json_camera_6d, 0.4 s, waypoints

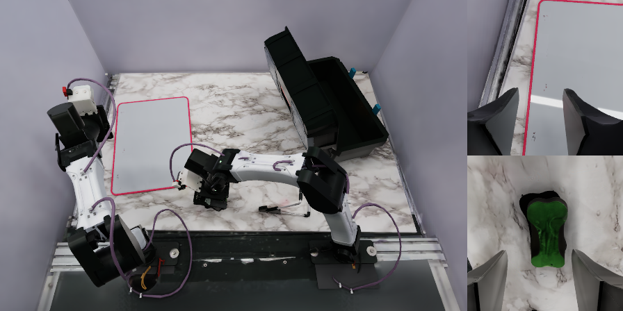R -54 142 961, -30 48 82, 7 -85 52, 56. L -404 -92 883, -18 -55 82, 98 -16 10, 42. Camera 946, 0 -51 -86
{"right": {"position": [-0.054, 0.142, 0.961], "rotation": [-0.950, -0.217, -0.224, 0.072, -0.851, 0.520], "gripper": 0.056}, "left": {"position": [-0.404, -0.092, 0.883], "rotation": [-0.075, -0.822, -0.565, 0.981, -0.161, 0.104], "gripper": 0.042}}

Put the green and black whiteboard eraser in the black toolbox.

{"right": {"position": [-0.062, 0.148, 0.984], "rotation": [-0.938, -0.216, -0.272, 0.053, -0.863, 0.503], "gripper": 0.056}, "left": {"position": [-0.404, -0.093, 0.883], "rotation": [-0.074, -0.822, -0.565, 0.980, -0.165, 0.110], "gripper": 0.042}}
